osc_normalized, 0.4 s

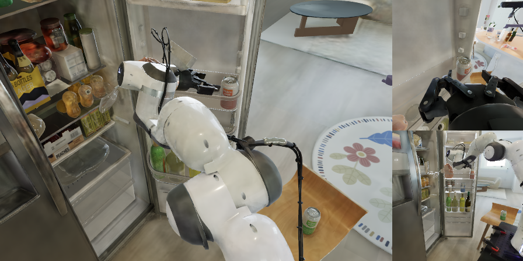R 662 -403 1212, -14 -91 -38, -99 15 0, 88. Camera 25 220 1781, 56 -49 -67, -65 -76 0

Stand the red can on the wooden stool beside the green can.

[-0.025, -0.125, -0.055, 0.000, 0.000, 0.000, -1.00]
